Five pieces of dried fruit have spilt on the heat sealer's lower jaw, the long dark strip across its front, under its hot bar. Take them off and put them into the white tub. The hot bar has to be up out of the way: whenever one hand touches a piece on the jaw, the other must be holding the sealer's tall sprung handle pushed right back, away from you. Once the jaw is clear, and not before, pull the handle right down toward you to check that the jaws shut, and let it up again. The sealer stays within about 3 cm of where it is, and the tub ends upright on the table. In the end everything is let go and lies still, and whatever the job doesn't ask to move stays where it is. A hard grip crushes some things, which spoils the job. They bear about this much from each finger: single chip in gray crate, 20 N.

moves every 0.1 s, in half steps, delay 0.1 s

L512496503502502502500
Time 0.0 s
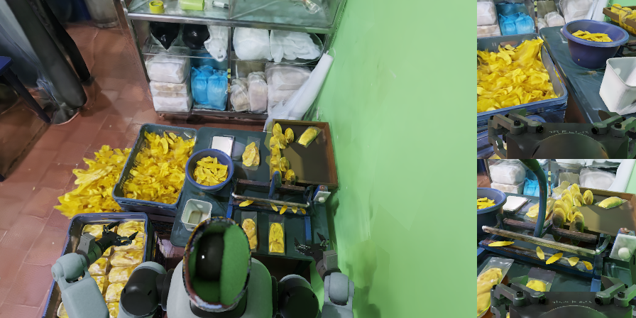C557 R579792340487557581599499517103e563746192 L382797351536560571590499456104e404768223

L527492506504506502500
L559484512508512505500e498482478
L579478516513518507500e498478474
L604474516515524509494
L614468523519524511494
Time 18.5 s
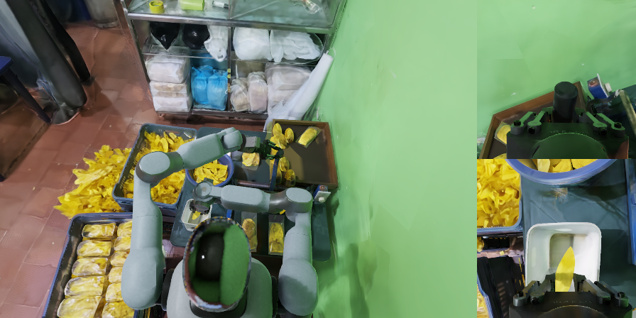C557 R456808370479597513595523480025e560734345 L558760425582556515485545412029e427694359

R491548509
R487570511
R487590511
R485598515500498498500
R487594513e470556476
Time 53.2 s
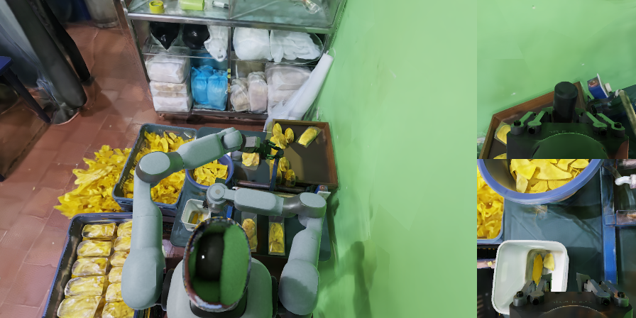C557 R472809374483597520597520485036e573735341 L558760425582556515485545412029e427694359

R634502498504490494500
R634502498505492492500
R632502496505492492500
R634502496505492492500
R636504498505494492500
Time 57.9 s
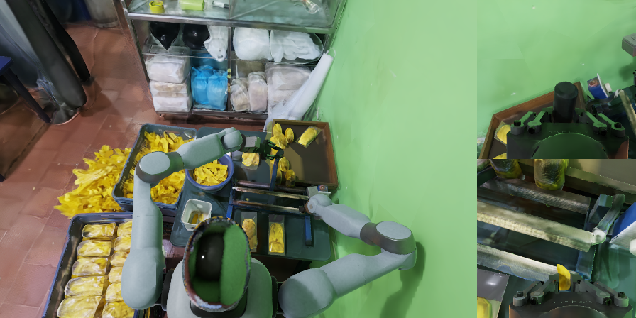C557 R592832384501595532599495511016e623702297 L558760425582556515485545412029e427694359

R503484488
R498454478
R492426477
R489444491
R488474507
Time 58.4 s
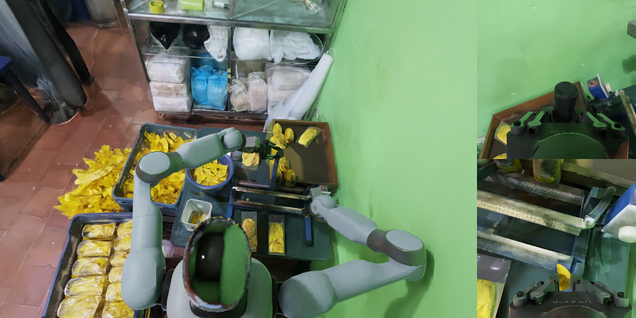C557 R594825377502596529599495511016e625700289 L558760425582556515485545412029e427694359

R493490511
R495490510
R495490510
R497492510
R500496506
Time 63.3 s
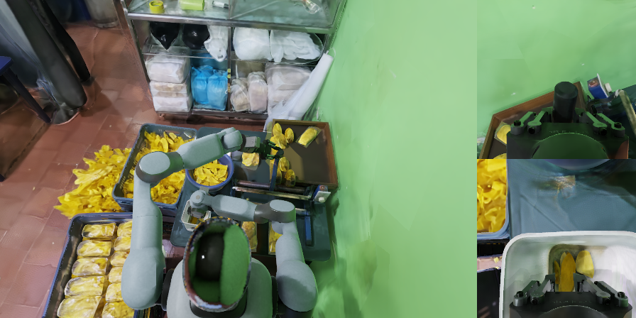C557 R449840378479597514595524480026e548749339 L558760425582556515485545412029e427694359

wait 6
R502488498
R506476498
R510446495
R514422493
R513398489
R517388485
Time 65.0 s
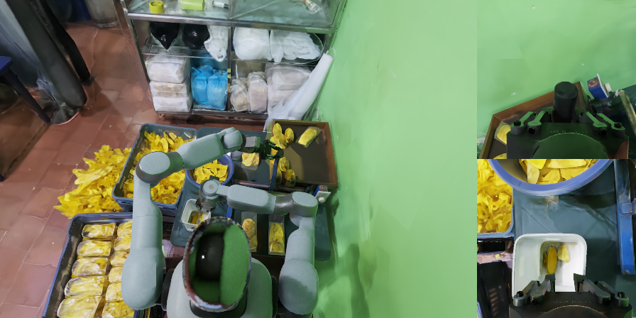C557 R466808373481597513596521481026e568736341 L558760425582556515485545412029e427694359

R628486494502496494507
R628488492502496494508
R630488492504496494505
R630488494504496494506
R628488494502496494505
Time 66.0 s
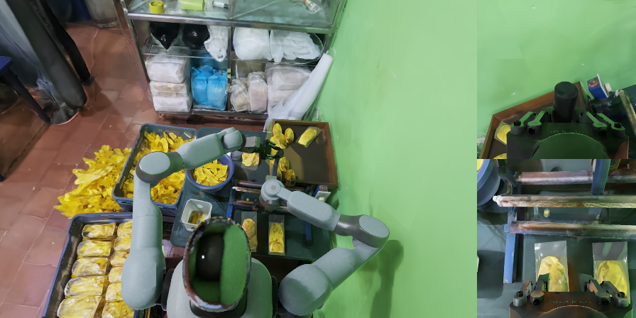C557 R535803371493599515599509488043e614720309 L558760425582556515485545412029e427694359

R634496494502498494500
R634502498502498494506
R637506502501498492505
R620510501500500494505
R611510504502500494500
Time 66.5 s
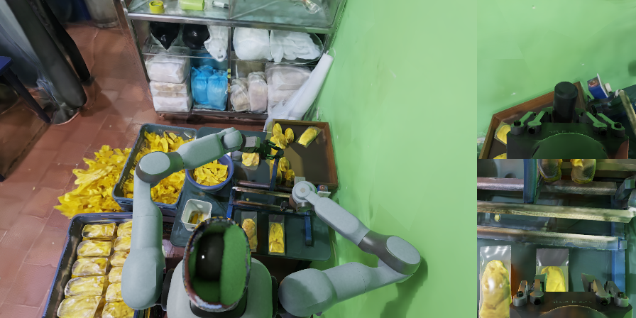C557 R568803370498599516600503492051e625710289 L558760425582556515485545412029e427694359

R587504505502500494500
R569502505502502494500e498436494
R533500506
R508498503
hold
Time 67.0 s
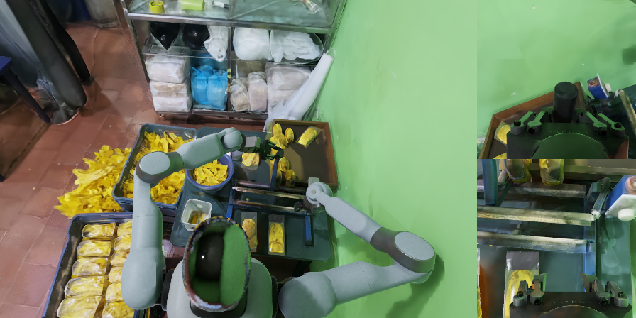C557 R583805370501598517600500491053e625694286 L558760425582556515485545412029e427693359

hold
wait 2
L499498492504500500490
L499498482508502499490
L495496464514502497490
L494496450518502497490
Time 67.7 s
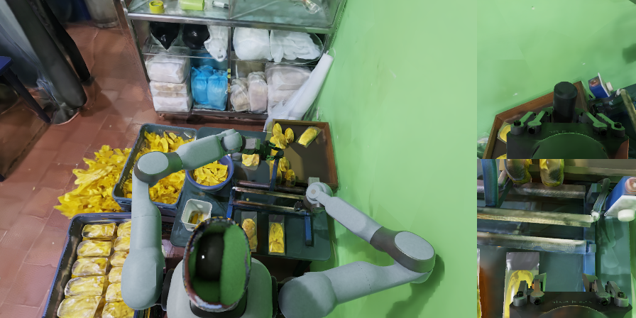C557 R583805370502598517600500492053e625694286 L558759423582555518486549414029e425693359

L493498434520502496490
L492500424522502498490
L492504414526504498490
L491508406528504496490e455502487
L490514400528504496490e459512491
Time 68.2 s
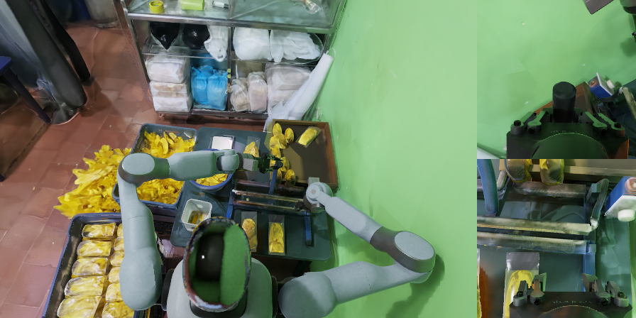C557 R583805370502598517600500492053e625694287 L556759409583547529488567427028e415690356

L490520398528502496490
L490528398528502496490
L490532396528504496490
L492538400528504498490
L493542404526504498490
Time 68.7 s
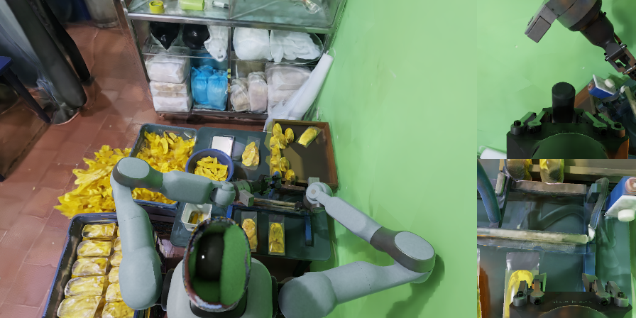C557 R583805370502598517600500492053e625694287 L553763389585533542492586449028e410694355

L493544412524504498490
L494546418522504498490
L495546430518504499490
L495546436514502501490
L496542448510502501490e531526508
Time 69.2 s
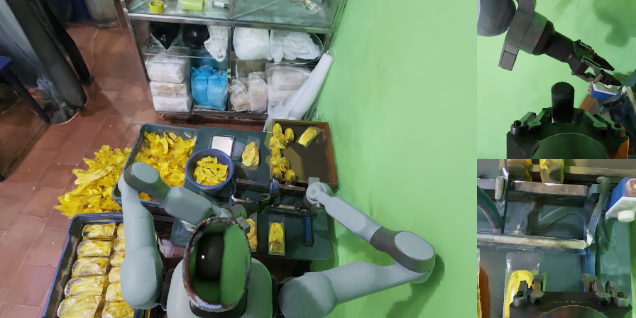C557 R583805370502598517600500491053e625694287 L551770375586519548495595471029e413704357

L499538454506504502490e529518506
L499530466
L500524474496502504490
L502520478494502504490
L502520480494504504490
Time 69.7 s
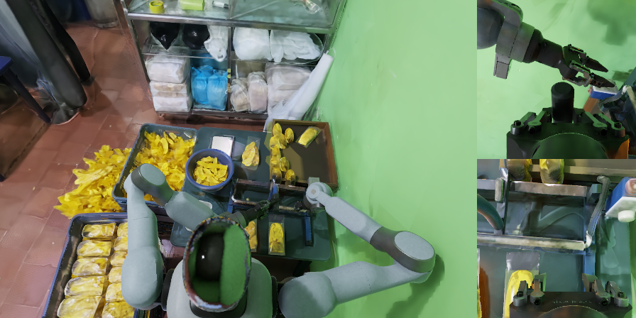C557 R583805370502598517600500491053e625694287 L550772371586515549496597477029e417708358

L502520480494504504490
L502520480494504504490
L502520480494502504490
L502520480494502504490
L502520480496502504490
L502520480496504502490
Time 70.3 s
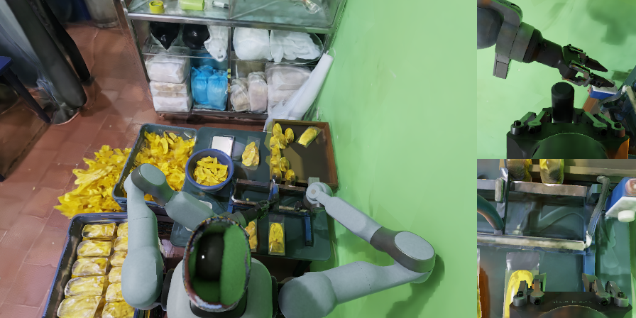C557 R583805370502598517600500491053e625694287 L550772371586515549496597477029e417708358

L502520480494504502490
L502518480494504504490
L502518480494502504490
L502518480494502504490
L502518480494504502490
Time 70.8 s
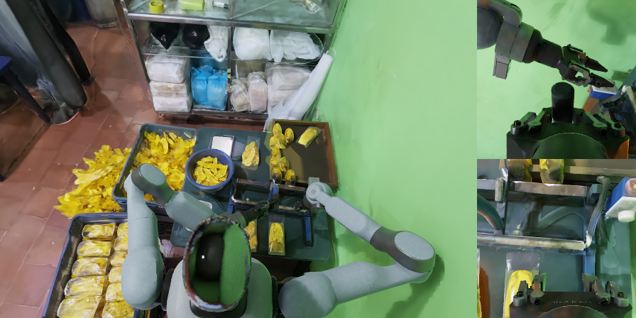C557 R583805370502598517600500491053e625694287 L550773371586515549496597477029e417708358

L502518480494504502490
L501518482496504502490
L501516484
L501516484
L501514484
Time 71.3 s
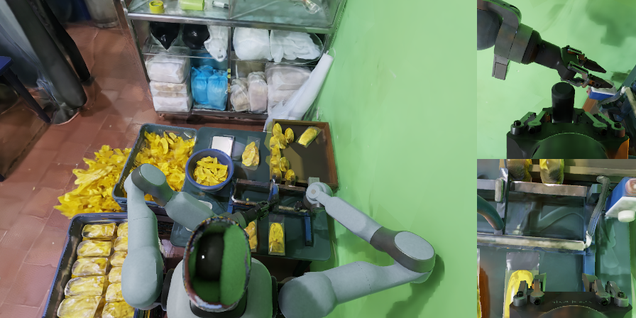C557 R583805370502598517600500491053e625694287 L550773370586515549496597477028e417707358

L501514484
L504508494490502505490
L504500506486502505490
L500500500500500500490
L500500500500500500490
L499512486
L499512486
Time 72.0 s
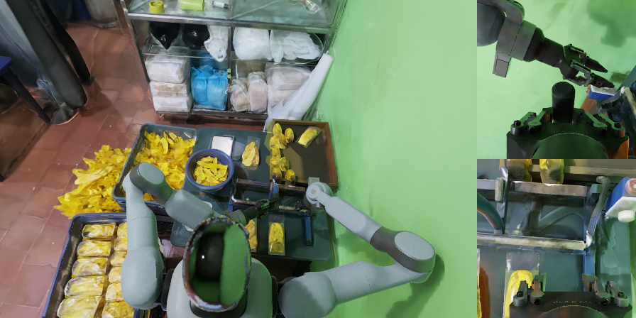C557 R583805370502598517600500491053e625694287 L551772371586517548495596474028e416706358

L499510488
L499510490
L499510490
L502504498488504505490
L506498506479504510490
L508488521475504508490
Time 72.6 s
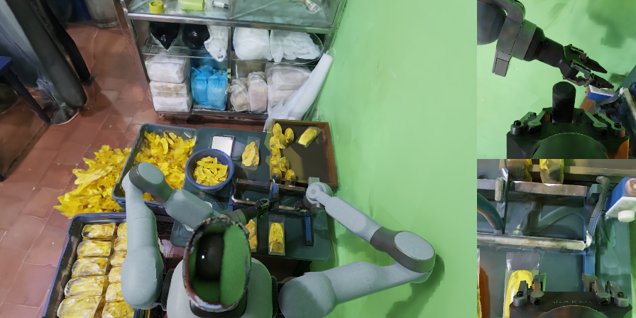C557 R583805370502598517600500491053e625694287 L551772371586518548495596472028e416705358

L510484523476504504490
L511480533476502504490
L511478537474502504490
L511480537476504504490
L511484533478504504490
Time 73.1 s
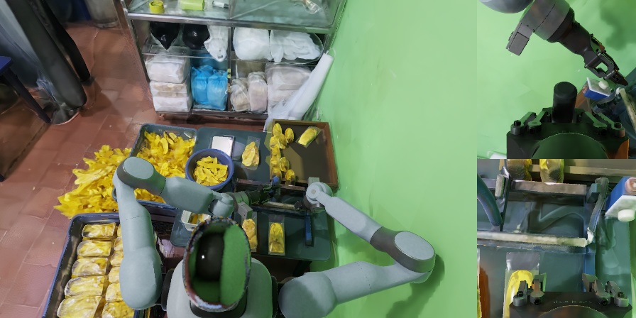C557 R583805370502598517600500491053e625694287 L552766384585532542491587452029e412693356

L508490523484502503490
L507494516488502503490
L506500502492502501490
L504504494
L503506488498502500527
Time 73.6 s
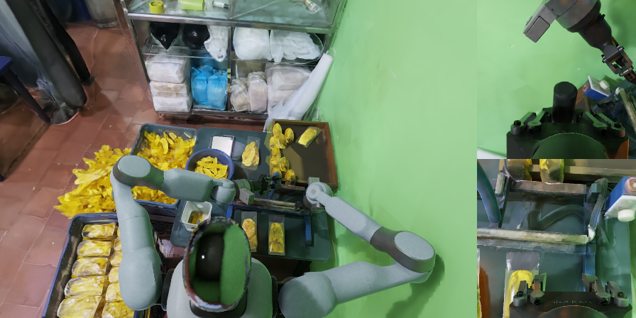C557 R583805370502598517600500491053e625694287 L553763391585538538489582443029e411690355

L503506488498502500527
L503506488498502500524
L503504488498502500508
L503502490
L503500490
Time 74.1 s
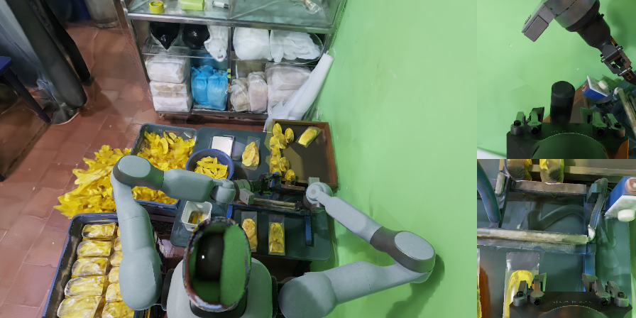C557 R583805370502598517600500491053e625694287 L553764391584538538489581443054e411690355

L504500494
L502500496
L492494495
L483490489
L455480483
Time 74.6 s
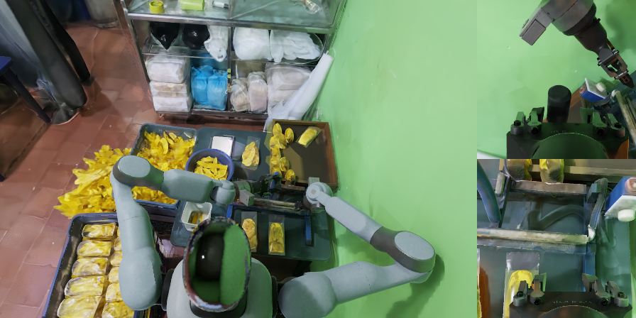C557 R583805370502598517600500491053e625694287 L553763389585538537488581442054e409689354

L434472477
L428468471
L429468467
L448476474
L467484482
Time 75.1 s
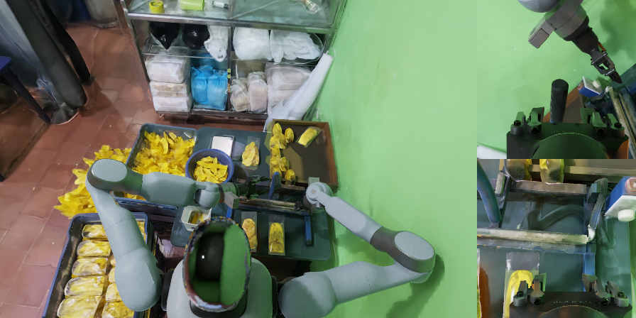C557 R583805370502598517600500491053e625694287 L538757383585538537489581442054e395684347

L483492491
L492498501
L496498502
L496498502
L496498504
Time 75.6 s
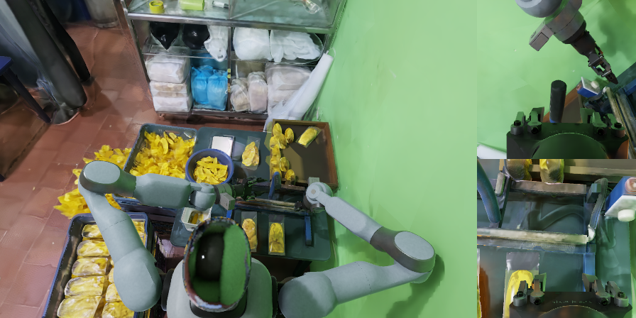C557 R583805370502598517600500491053e625694287 L535755381585538537488581442054e392683345

L496498504
L498500502
hold
hold
hold
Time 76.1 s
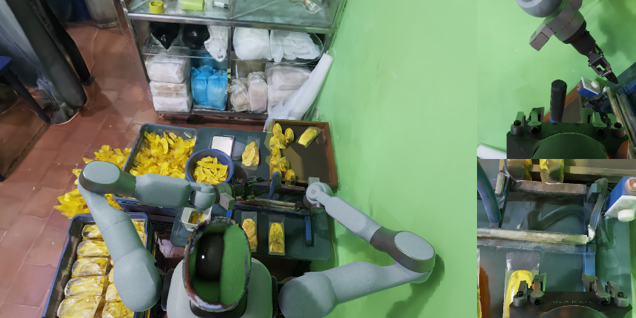C557 R583805370502598517600500491053e625694287 L535755381585538537488581442054e391683344

hold
hold
hold
hold
hold
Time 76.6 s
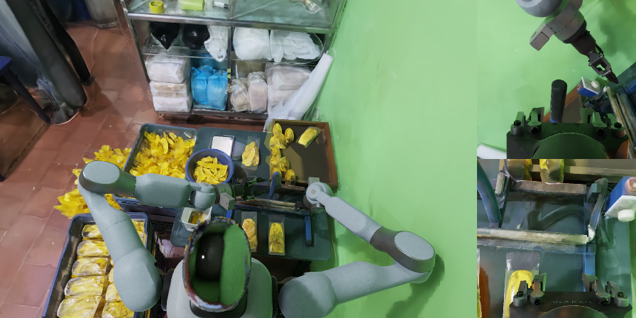C557 R583805370502598517600500491053e625694287 L535755381585538537489581442054e391683344

done
